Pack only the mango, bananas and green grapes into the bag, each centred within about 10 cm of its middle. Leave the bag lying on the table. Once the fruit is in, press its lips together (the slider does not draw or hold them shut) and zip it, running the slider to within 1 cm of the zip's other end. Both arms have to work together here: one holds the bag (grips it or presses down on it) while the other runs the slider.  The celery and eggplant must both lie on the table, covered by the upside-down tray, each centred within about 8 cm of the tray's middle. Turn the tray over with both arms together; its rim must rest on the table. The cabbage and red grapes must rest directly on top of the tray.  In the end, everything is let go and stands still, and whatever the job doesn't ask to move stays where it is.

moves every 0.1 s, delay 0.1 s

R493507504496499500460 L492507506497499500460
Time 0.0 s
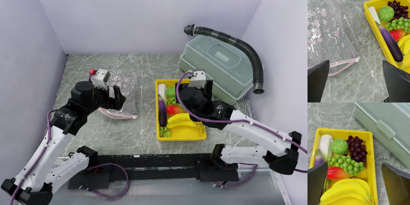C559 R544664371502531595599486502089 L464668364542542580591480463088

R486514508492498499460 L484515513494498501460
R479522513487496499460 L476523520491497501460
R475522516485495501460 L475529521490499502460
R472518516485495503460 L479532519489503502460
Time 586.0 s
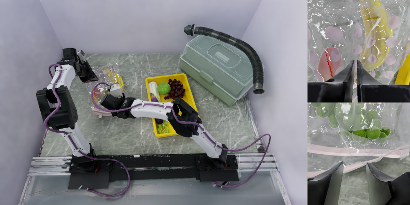C559 R458722375471570566591499542039 L425700412522579558585456528037

R525452504499488499461 L491469469503515507500
R530442510500482501474 L489486466503519509500
R532435519501479503500 L489495467502521510500
R522438519502480505500 L492500472502518509500
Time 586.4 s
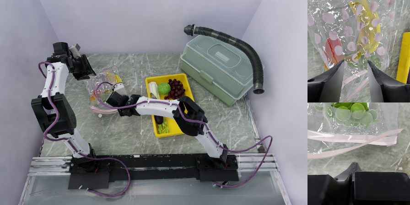C559 R468718377470575558586496550000 L422690406524577559591461514039

R517445521503477506500 L492502469503520509500
R514454521503473506500 L492503465504521510500
R513464526502470504500 L489503461504524511500
R510465533503468505500 L488501460505525511500
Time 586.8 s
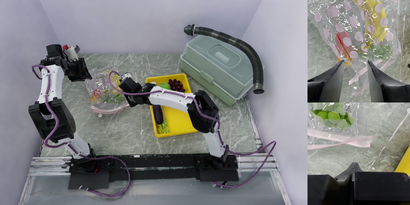C559 R477712384461578549576498564000 L418688398527576559595470495039

R504467539504467506500 L489501461505526511500
R498469539505466507500 L491503460505526511500
R490469528506472507500 L496506469502520507500
R490478524505474506500 L498506470502520507500
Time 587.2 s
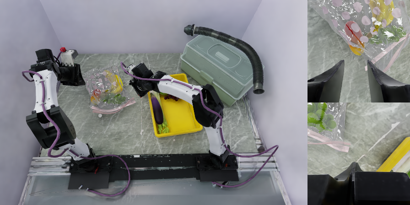C559 R482709397449577538561501579000 L413685389530575560595483474039

R493485519504476504500 L499507473501519506500
R492483521504476504500 L498507472501518505500
R493480518504482505500 L500507477500513503500
R494478516505485505500 L501507478499512502500
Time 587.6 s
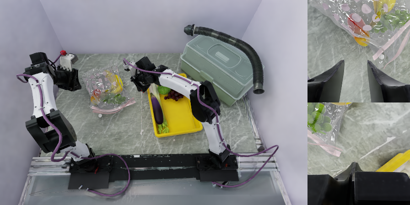C559 R482712402444578528547502588000 L410684384532575558591493459039

R493477510505487505500 L503508479499512501500
R491476510505488505500 L502508478499512501500
R491477510505489505500 L502507479499511501500
R492478510505490505500 L503506480499510500500
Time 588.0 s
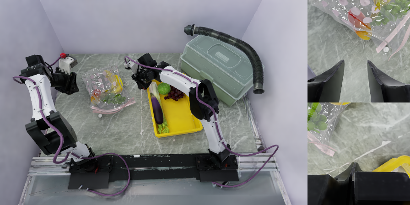C559 R482712404442578523540503591000 L409684381534575557587498451039

R494478509505492505500 L504506481499509500500
R493477508505494505500 L504507481499509499500
R492476507505495505500 L504507482499508499500
R491475506505495505500 L505507485498506498500
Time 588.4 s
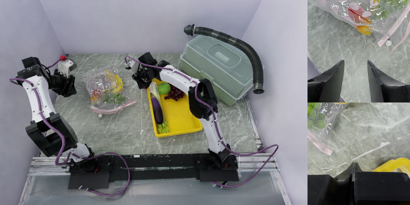C559 R483713405442579521538503592000 L408683379535575556584502445039

R491475506505495505500 L507508488497504497500
R491476506505495505500 L508509490496503496500
R492478506505496505500 L508509491496502496500
R495486504503498504500 L508509491496501495500
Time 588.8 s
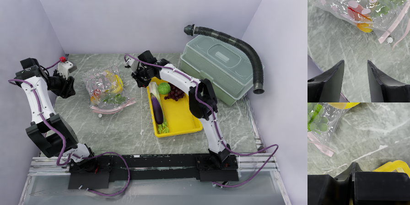C559 R481709406440577522536502593000 L407683377535575556582505442039

R499493501 L508509491496501495500
R500495501 L507508492496501496500
R500495501 L505505494497500497500
R499496501 L502502497
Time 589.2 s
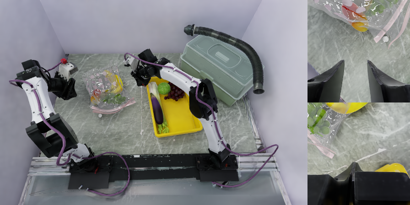C559 R480708406438576521534502594000 L409685375539575553581500441039

R499496501
R499496501
R500496501
R500496500
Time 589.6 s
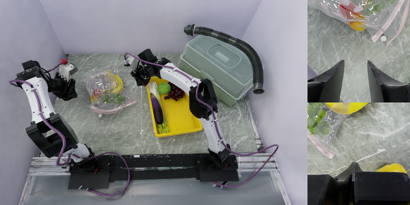C559 R480707406438575522534501594000 L409685375539575553581499441039

R500497500
R501497499
R501498499
R501498499
R501498499
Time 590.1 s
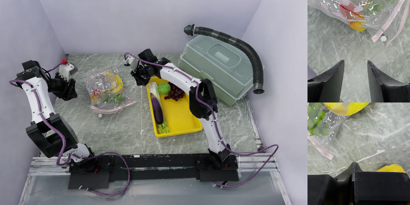C559 R480707406437575522534501594000 L409685375539575553581499441039

R501499499
hold
R501501499
R501502499
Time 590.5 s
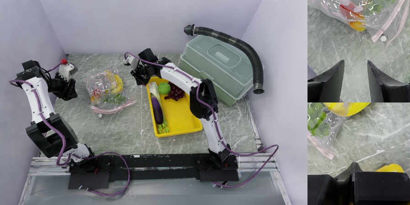C559 R480706406437574522534501594000 L409685375539575553581499441039

hold
hold
hold
hold
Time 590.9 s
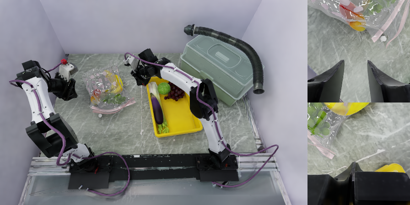C559 R480707406437575522534501594000 L409685375539575553581499441039

hold
R498512498500499500500
R496524497
R493537495500497500500
R490542496501497500500
R484541497502496501500
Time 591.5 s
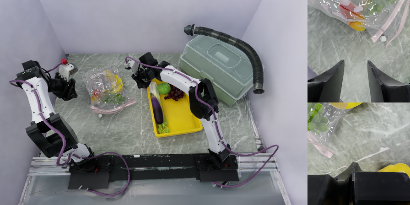C559 R481713405438576521534502594000 L410685375539575553581499442039

R478542495502496501500
R469536492502497501500
R463533489500498501500
R461530487499500500500
